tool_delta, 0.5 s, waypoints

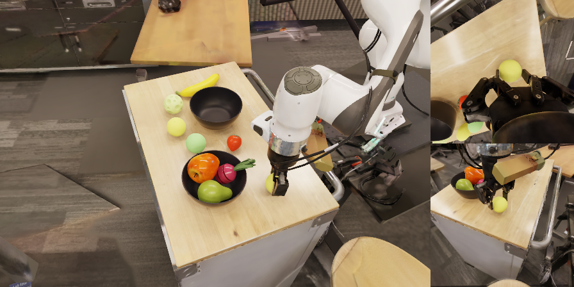R 162 693 459, 0 100 1, -8 1 -100, 64. Camera 728, 0 76 65, 100 0 0

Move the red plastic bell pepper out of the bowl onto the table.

R502498498499500500507
